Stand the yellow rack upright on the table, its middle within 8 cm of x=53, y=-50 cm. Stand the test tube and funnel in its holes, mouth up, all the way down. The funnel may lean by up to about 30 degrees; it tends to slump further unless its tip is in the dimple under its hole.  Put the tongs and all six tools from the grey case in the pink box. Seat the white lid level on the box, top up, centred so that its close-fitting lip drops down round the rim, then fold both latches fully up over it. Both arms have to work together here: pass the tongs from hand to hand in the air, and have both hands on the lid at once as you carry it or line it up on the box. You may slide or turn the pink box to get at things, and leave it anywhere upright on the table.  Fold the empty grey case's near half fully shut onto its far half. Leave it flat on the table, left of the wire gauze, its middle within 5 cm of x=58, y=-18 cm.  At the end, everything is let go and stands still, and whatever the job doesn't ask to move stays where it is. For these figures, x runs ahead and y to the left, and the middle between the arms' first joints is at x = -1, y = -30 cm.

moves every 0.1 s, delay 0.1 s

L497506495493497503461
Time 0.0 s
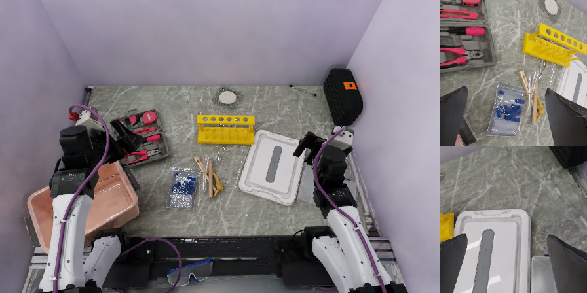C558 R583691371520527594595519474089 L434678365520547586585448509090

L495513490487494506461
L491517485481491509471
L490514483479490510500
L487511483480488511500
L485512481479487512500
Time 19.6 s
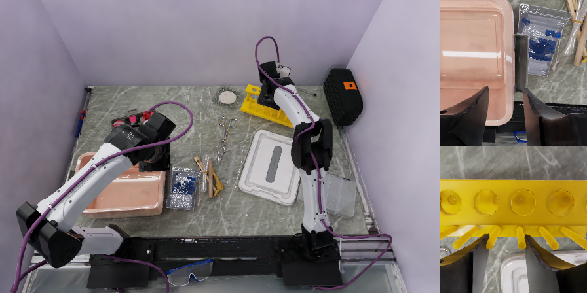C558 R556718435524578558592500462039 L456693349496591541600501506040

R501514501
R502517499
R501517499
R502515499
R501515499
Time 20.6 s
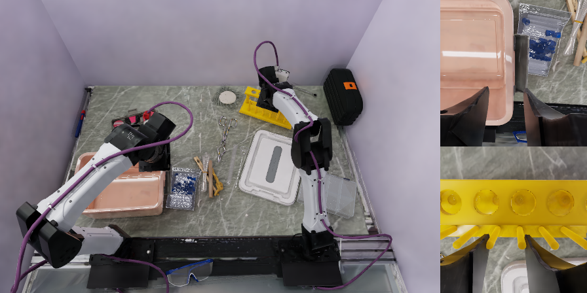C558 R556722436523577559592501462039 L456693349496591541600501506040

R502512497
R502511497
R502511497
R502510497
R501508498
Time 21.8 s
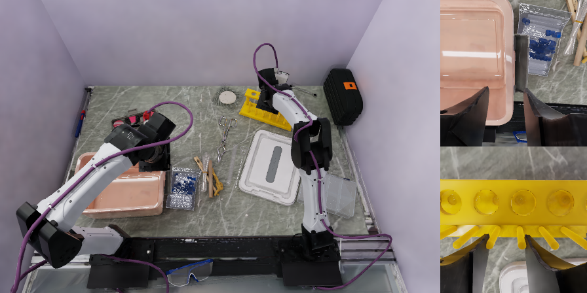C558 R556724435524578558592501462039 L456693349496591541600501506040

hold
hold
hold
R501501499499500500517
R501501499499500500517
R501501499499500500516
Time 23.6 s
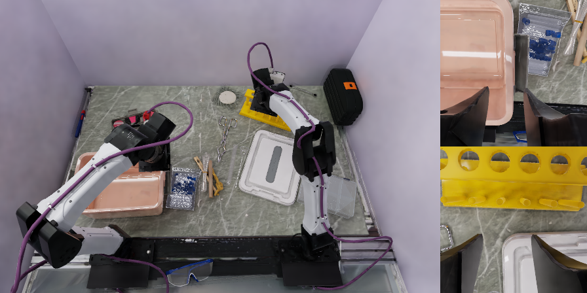C558 R549716425523578559594498465055 L456693349496591541600501506040

R461495477513498499500
R463493479515498500500
R462489482517498501500
R460486483518498502500
R460486484518499502500
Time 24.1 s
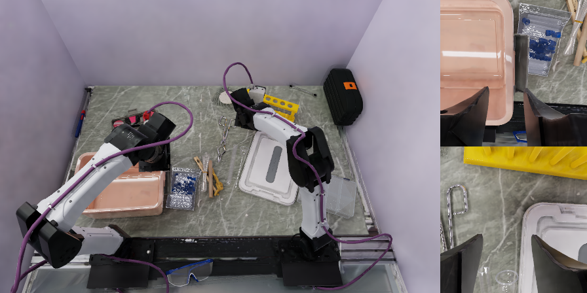C558 R534722414522572565596495473055 L456693349496591541600501506040

R461490483517499502500
R462493482517499502500
R466494483516499502500
R476490489514500503500
R479488492513501503500
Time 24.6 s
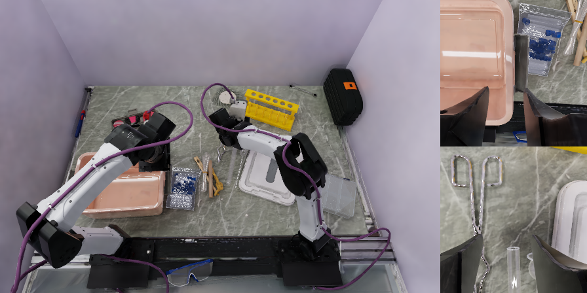C558 R519726405519563575598495479055 L456693349496591541600501506040

R484488494511502503500
R485491492510501503500
R485495490508500502500
R488498490507500502500
R491497492506501502500
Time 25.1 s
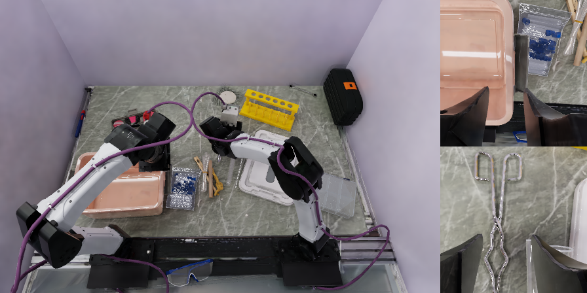C558 R512725403518556581598498480055 L456693349496591541600501506040

R492498493506501502500
R493500493505501501500
R493501492504501501500
R493503492504501500500
R496504493
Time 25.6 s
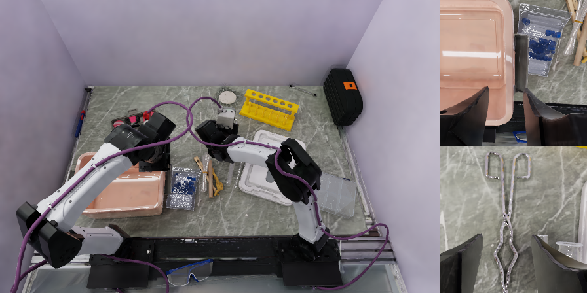C558 R509724401516553583598499481055 L456693349496591541600501506040

R499505495
R501505496
R502505496
R502506496
R502506496
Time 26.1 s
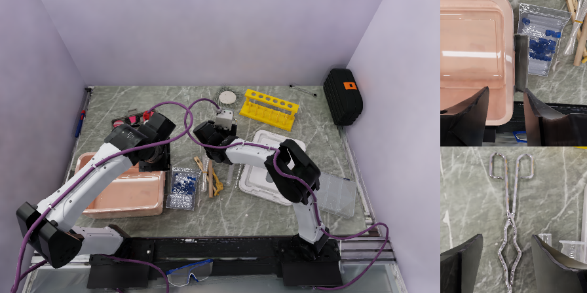C558 R508724401517551584598500481055 L456693349496591541600501506040

R502505496
R500503497
hold
hold
hold
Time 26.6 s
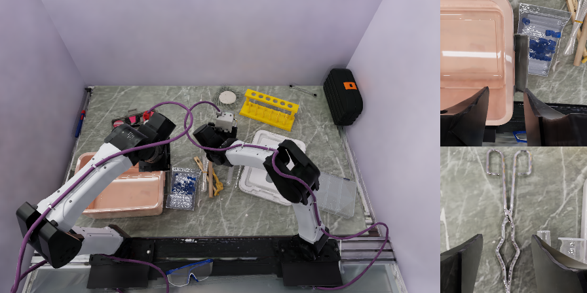C558 R508725399517551584598500480055 L456693349496591541600501506040

hold
hold
R502512504499500500485
R503520506499500500485
R504526508499500500489
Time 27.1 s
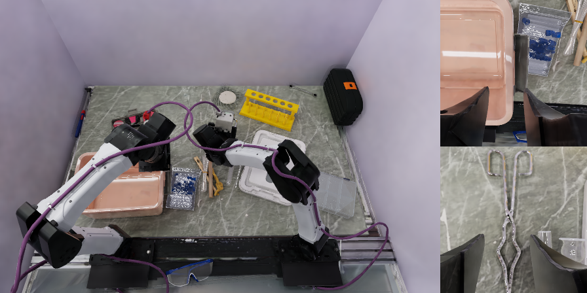C558 R508726400517550585598500480046 L456693349496591541600501506040

R504526508
R502519508
R501513509
R500510508
R500507506
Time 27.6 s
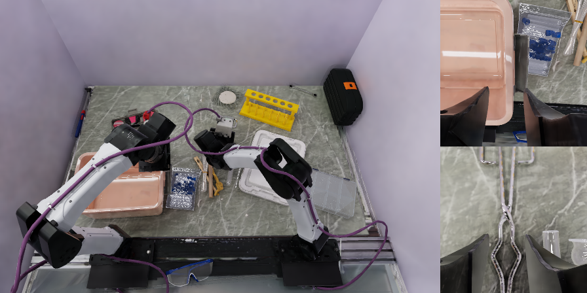C558 R508735401518551584598500479041 L456693349496591541600501506040

R500507505
R501508504
R501509504
R502511504
R502509504
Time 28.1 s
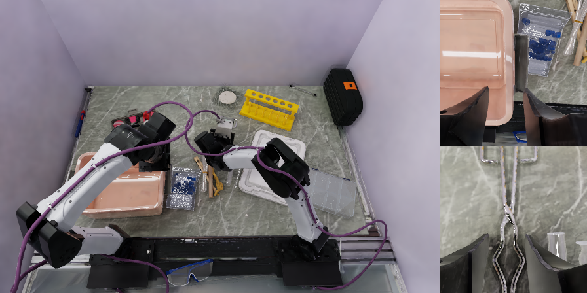C558 R508737401518550585598501479041 L456693349496591541600501506040

R502506504
R501503503
R502503503
R502503502
R502503502
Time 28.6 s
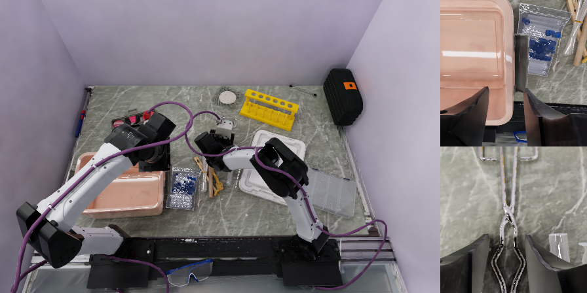C558 R508739402518550585598501479041 L456693349496591541600501506040

R501503502
R500503501
R499503500
R499503499
R499502499
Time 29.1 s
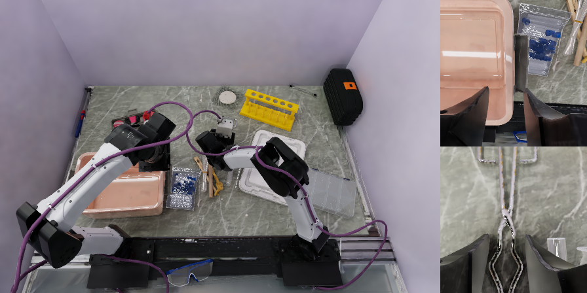C558 R509739403517550585598500480041 L456693349496591541600501506040

R499502498
R499502498
R499502499
R499502499
R499502499
R499502499
R500502499499499500460
R500502499499500500460
R501502498499500499474
R501502498499500500482
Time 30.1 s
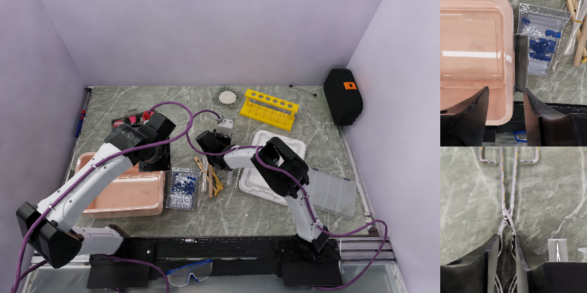C558 R508739403517550585598500480019 L456693349496591541600501506040

R501502498499500500482
R501502498499500500482
R500491498
R500480497
R499469497
R499458497
R498459499
R497461503504500502490
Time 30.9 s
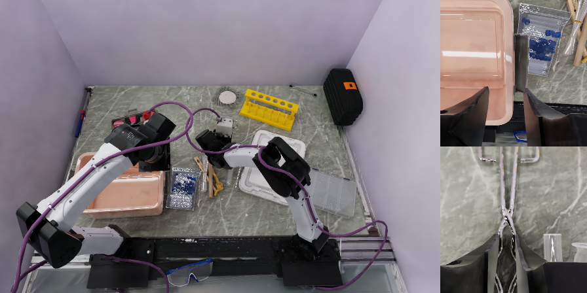C558 R509738401517555582598496481019 L456693349496591541600501506040

R496464507507501504490
R495465509508501504490
R495465510508501505490
R495465510509501505490
R495466510509502505490
